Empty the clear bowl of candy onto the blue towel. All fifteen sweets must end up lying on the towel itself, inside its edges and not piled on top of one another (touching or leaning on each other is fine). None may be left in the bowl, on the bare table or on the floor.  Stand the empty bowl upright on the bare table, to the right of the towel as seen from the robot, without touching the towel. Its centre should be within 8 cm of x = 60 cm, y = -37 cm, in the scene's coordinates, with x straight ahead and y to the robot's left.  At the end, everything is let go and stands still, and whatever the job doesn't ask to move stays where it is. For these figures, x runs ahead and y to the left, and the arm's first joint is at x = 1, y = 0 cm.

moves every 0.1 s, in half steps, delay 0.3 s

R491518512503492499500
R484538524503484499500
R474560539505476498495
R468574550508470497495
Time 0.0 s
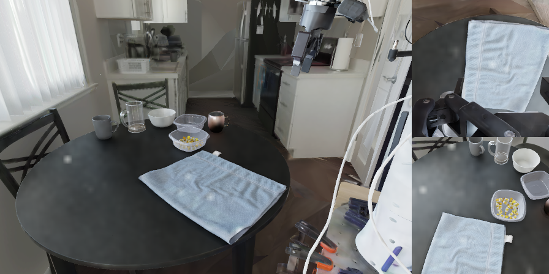C524 R564529413488599507440498420088e650472319

R464580554508466497500
R470562544506472496500
R470562544506472496500
R468562548508470497500
R466570553510466497500
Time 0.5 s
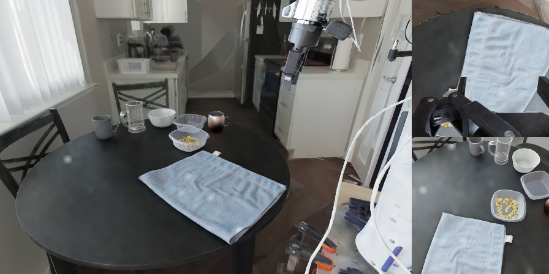C524 R560539420487599509452501413083e648469324

R472558543508472497500
R472560545508472497492
R468560548508470497492
R464568554510466497494
R472556545508472497500
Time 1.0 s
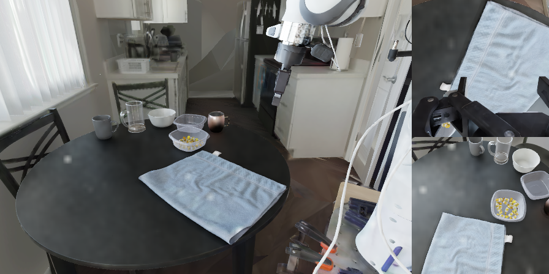C524 R554551427488599510467505406082e642463334

R468558548508472497500
R464558553508470497500
R459562561508468497500
R467548551508474497500
R463548556508474497493
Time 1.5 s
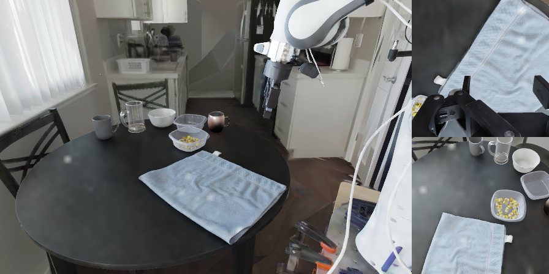C524 R548563435486598512485510402075e632458345

R456548562508472497493
R449552568508468497495
R458542557505476498500
R454544562506476496500
R448544566508474497500
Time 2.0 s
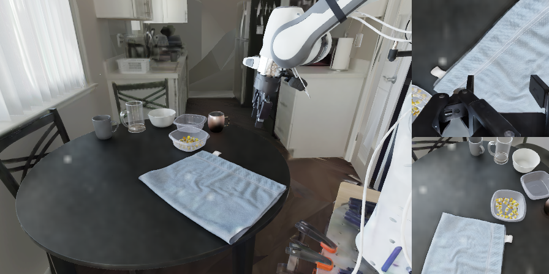C524 R542574443485598514503515401068e620456355

R444548572508470497500
R455538560508478497500
R453540565508478497494
R447540569508474497494
R441542578508470497500
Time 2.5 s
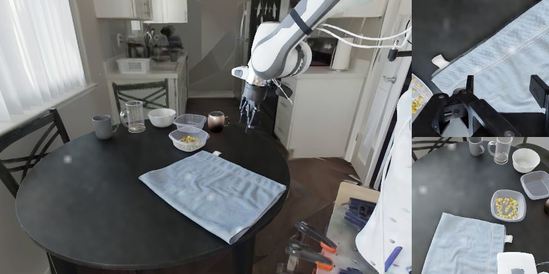C524 R536581451485598514516517403068e606456363

R453534565508478497500
R448536568509478495500
R441536569510476497500
R435538578510472497500
R449530568507478498500
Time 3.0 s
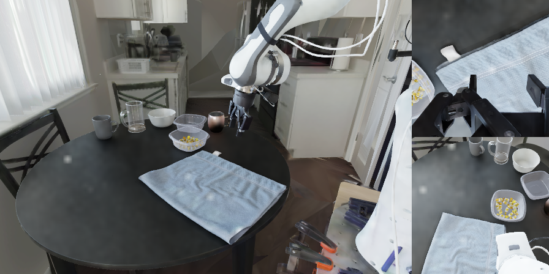C524 R528589460484598515531519407062e589460369

R448532572507478498496
R443532574507476498500
R434532579506474500500
R444526566504480500500
R443530568504478500500
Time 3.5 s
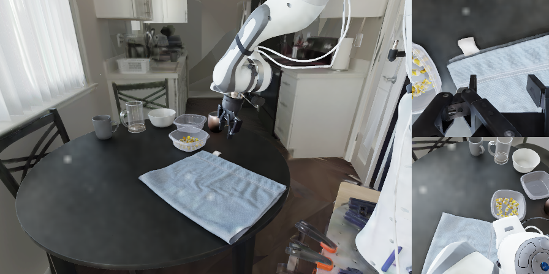C524 R519595471484597517545523414058e575467376

R439532568504476500500
R433532572504474501500
R443528563502480501500
R448526557500482500495
R452522550500482500495
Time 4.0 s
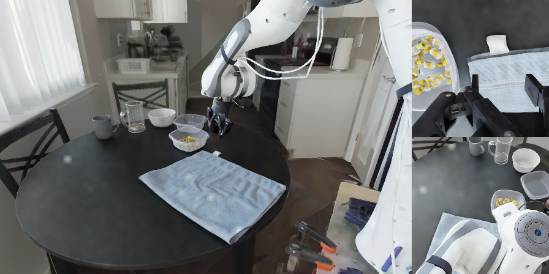C524 R510600481483597520556526421058e568474383

R455518544499484502500
R461514538499486502500
R467512534499488502500
R472508528497490501500
R473506524497490501500
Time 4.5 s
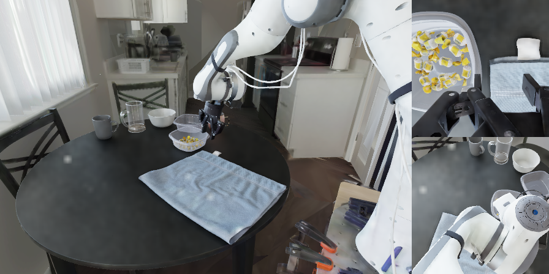C524 R502605490482596520565527429053e562483389

R477506521497490501500
R477506521497492501500
R479506520497492501500
R483504517497492501500
R487502512497494501500
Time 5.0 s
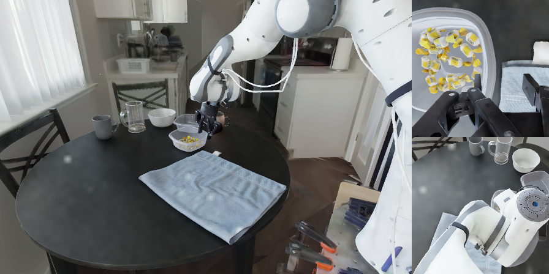C524 R499607494481596520568527432053e560487392

R491500507
R493498506
R494498504
R494496504
R495498502
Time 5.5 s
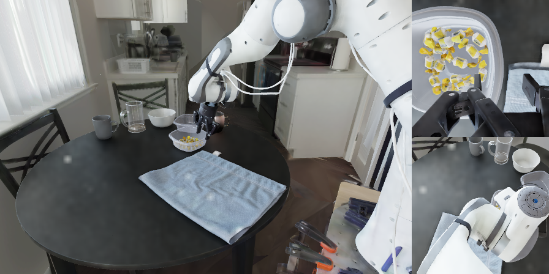C524 R497608496481596520569528433053e560489394

R497498503
hold
hold
hold
hold
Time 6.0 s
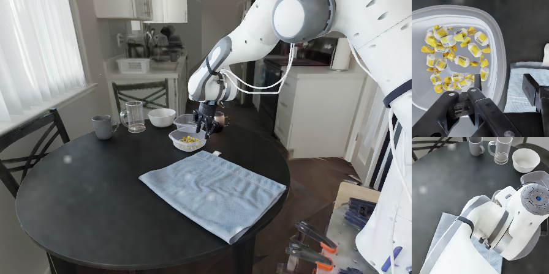C524 R497607496480596518570527434053e560489395

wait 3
R499520502502498501500
R498542506502496501500
R493558508502496501490
R489568517502498501490
R486556520504500501483
R486542520506500502491
R486522518505500504460
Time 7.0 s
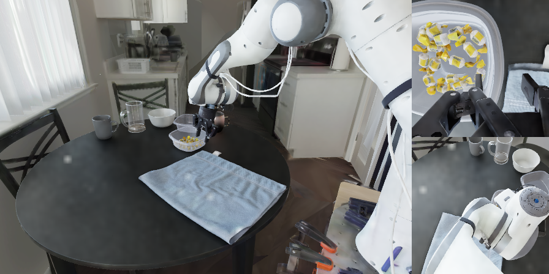C524 R497612495481597517572525435047e560492396

R489508513505500504467
R491500512505502504470
R494498510503502503479
R495498507503502503485
R495498507503502503486
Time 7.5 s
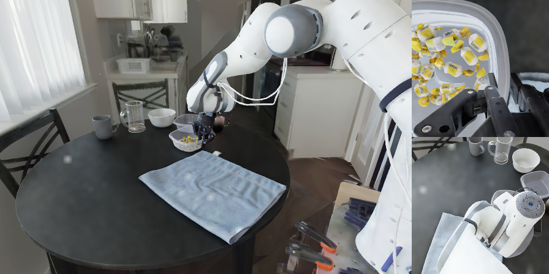C524 R495619497481597517572525436015e558497399

R495498507503502503486
R496498505
hold
hold
hold
